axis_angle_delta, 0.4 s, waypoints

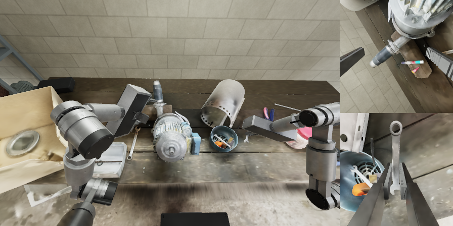R 497 -204 118, 32 -5 -95, -38 -92 -8, 10. L 522 282 276, 58 -33 -74, -55 52 -66, 92. Camera 204 208 701, 59 -2 -81, -1 -100 2

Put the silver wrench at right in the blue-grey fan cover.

right position: 0.3 10.7 1.1; rotation: -0.21 -0.11 0.97 22.9; gripper: 0.0
left gripper: 9.2
